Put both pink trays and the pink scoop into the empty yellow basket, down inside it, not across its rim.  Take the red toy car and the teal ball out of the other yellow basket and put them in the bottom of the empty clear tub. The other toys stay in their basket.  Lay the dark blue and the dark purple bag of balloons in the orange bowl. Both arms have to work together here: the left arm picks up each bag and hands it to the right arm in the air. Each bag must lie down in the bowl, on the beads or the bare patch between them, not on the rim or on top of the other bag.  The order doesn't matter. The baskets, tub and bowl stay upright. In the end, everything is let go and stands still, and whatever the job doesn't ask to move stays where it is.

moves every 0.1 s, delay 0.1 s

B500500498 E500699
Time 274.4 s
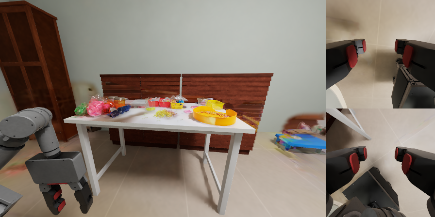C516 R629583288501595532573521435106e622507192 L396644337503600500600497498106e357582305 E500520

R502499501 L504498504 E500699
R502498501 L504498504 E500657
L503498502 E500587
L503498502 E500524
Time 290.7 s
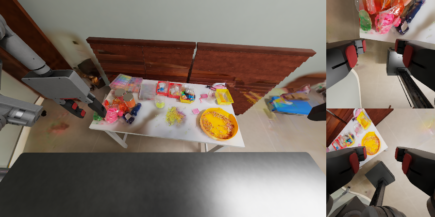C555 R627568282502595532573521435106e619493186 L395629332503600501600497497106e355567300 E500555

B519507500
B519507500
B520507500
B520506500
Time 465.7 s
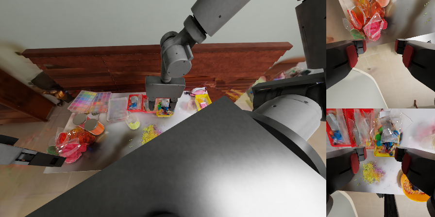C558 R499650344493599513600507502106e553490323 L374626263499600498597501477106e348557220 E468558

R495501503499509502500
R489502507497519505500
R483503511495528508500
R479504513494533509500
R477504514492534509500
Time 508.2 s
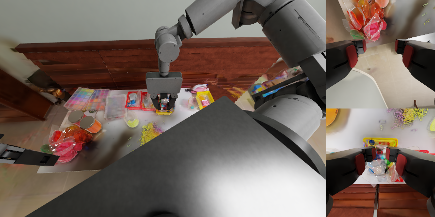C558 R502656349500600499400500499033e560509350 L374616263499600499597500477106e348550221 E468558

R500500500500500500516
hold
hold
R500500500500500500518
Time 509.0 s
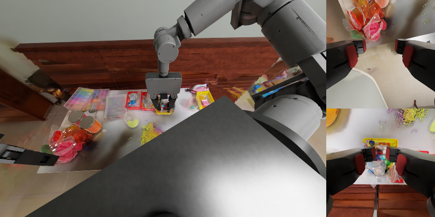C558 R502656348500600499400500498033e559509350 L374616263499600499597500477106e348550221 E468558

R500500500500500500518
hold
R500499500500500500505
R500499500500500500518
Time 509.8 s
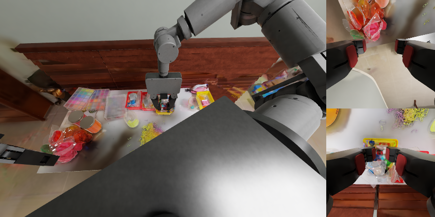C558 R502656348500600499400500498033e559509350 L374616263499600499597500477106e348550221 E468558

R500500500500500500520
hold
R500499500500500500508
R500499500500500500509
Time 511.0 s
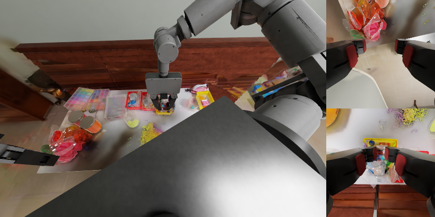C558 R502656349500600499400500498043e559509350 L374616263499600499597500477106e348550221 E468558

hold
R500502500500500500518
R500502500
R500502500
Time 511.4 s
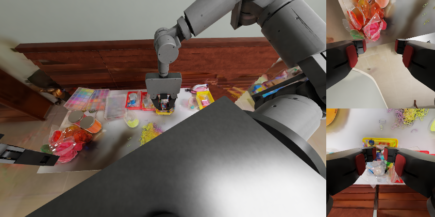C558 R502657349500600500400500498041e559510350 L374616263499600499597500477106e348550221 E468558

hold
R500502500500500500505
R501502500
R500502500
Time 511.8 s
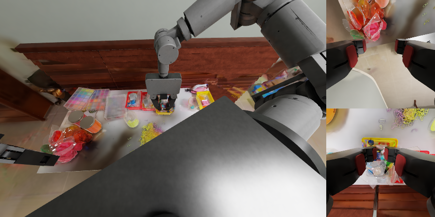C558 R501657349500600500400500498040e559510350 L374616263499600499597500477106e348550221 E468558

R500502500
R501502500
R501502500
R501502500
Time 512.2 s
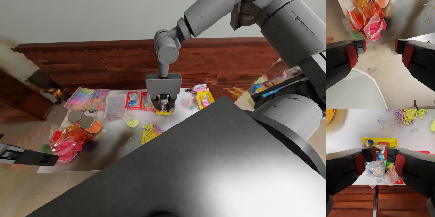C558 R501658349500600500400500498041e559510350 L374616263499600499597500477106e348550221 E468558

R500500500
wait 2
R501499500
R501498499
R501498499
R501498500
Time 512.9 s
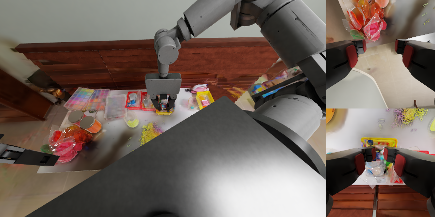C558 R501657349500600500400500498041e559510350 L374616263499600499597500477106e348550221 E468558

R500498500
R500498500
hold
hold
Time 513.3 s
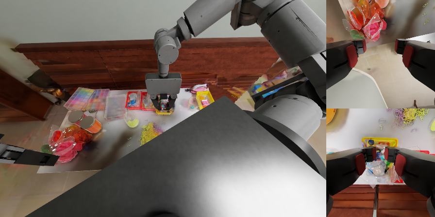C558 R502657349500600500400500498042e559510350 L374616263499600499597500477106e348550221 E468558

hold
hold
R500500500500500500506
hold
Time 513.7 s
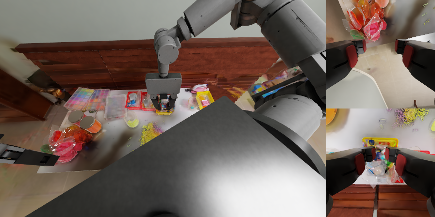C558 R502657349500600500400500498043e559510350 L374616263499600499597500477106e348550221 E468558

hold
R500500500500500500506
hold
R500499500500500500511
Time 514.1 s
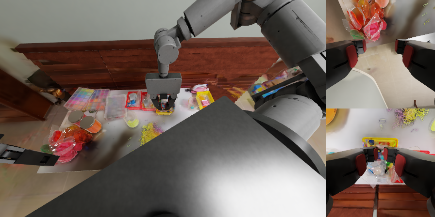C558 R502657349500600500400500498038e559510350 L374616263499600499597500477106e348550221 E468558

hold
hold
R500500500500500500508
hold
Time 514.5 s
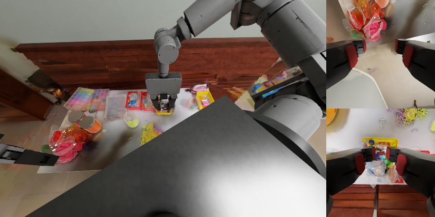C558 R502657349500600500400500498049e559510350 L374616263499600499597500477106e348550221 E468558

R500500500500500500509
R500500500500500500508
hold
R500500500500500500517
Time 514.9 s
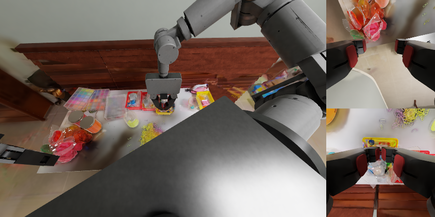C558 R502657349500600500400500498033e559510350 L374616263499600499597500477106e348550221 E468558

hold
R501500500500500500506
R500500500500500500518
hold
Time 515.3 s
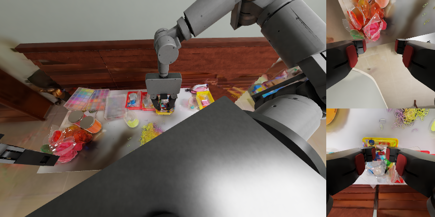C558 R502657349500600500400500498038e559510350 L374616263499600499597500477106e348550221 E468558

R500500499500500500512
R500499500500500500506
hold
R500500500500500500515
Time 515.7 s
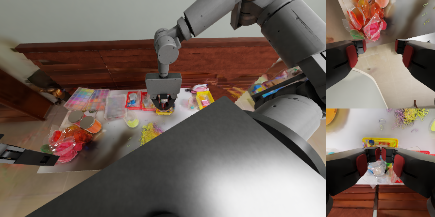C558 R502657349500600500400500498033e559510350 L374616263499600499597500477106e348550221 E468558

hold
hold
R500500500500500500521
hold
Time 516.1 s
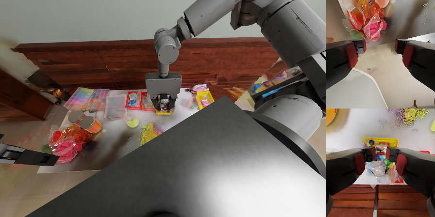C558 R502657349500600500400500498038e559510350 L374616263499600499597500477106e348550221 E468558

R500500500500500500513
hold
hold
R500499500500500500516
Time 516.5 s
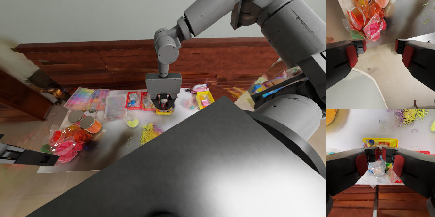C558 R502657349500600500400500498034e559510350 L374616263499600499597500477106e348550221 E468558

hold
hold
R500500500500500500519
hold
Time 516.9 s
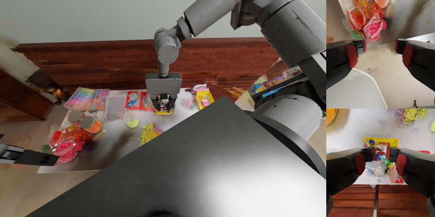C558 R502657349500600500400500498038e559510350 L374616263499600499597500477106e348550221 E468558

R500500500500500500513
hold
hold
R500500500500500500519
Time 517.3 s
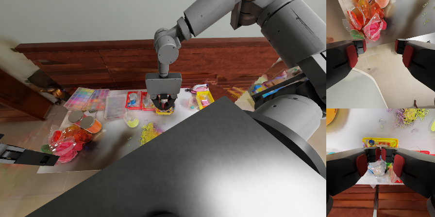C558 R502657349500600500400500498016e559510350 L374616263499600499597500477106e348550221 E468558

hold
R500500500500500500505
R500500500500500500519
hold
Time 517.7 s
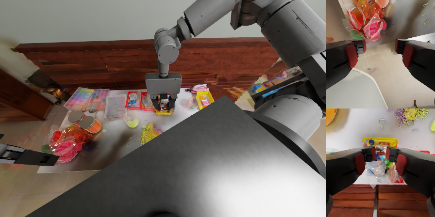C558 R502657349500600500400500498038e559510350 L374616263499600499597500477106e348550221 E468558

R500499500500500500512
hold
hold
R500500500500500500521
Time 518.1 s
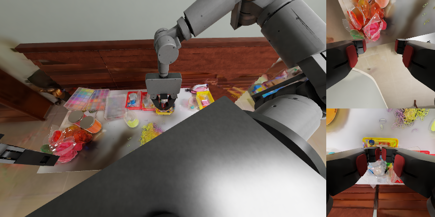C558 R502657349500600500400500498033e559510350 L374616263499600499597500477106e348550221 E468558

hold
R500500500500500500507
R500500500500500500509
hold
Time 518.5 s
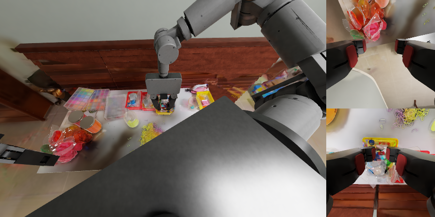C558 R502657349500600500400500498035e559510350 L374616263499600499597500477106e348550221 E468558

R500500500500500500518
hold
hold
R500500500500500500522
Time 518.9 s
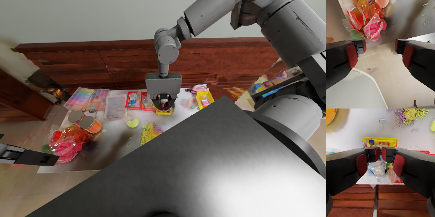C558 R502657349500600500400500498034e559510350 L374616263499600499597500477106e348550221 E468558

hold
R500499500500500500511
hold
hold
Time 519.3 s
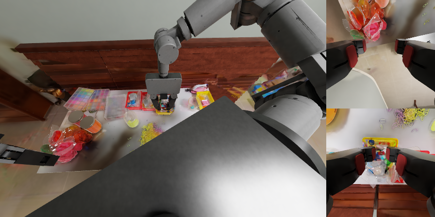C558 R502657349500600500400500498033e559510350 L374616263499600499597500477106e348550221 E468558

R500500500500500500518
hold
hold
R500500500500500500521
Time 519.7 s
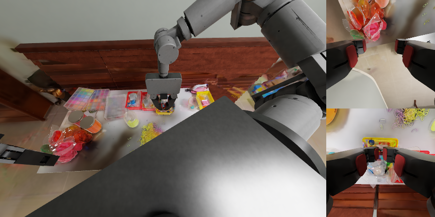C558 R502657349500600500400500498037e559510350 L374616263499600499597500477106e348550221 E468558

hold
R500500500500500500512
hold
hold
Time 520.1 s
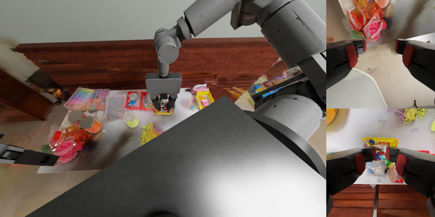C558 R502657349500600500400500498032e559510350 L374616263499600499597500477106e348550221 E468558

R500500500500500500518
hold
R500500500500500500505
R500500500500500500517
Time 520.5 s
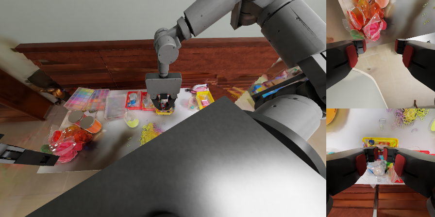C558 R502657349500600500400500498039e559510350 L374616263499600499597500477106e348550221 E468558

hold
R500499500500500500511
R500499500500500500505
hold
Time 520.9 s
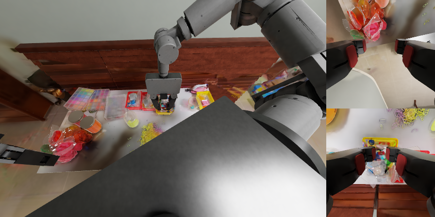C558 R502657349500600500400500498030e559510350 L374616263499600499597500477106e348550221 E468558

R500500500500500500522
hold
R500500500500500500509
R500500500500500500509
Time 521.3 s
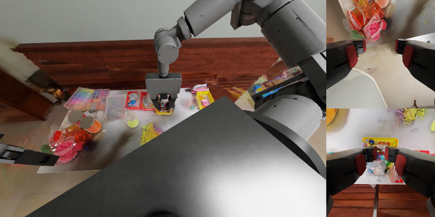C558 R502657349500600500400500498043e559510350 L374616263499600499597500477106e348550221 E468558

hold
R500500500500500500519
hold
R500500500500500500505
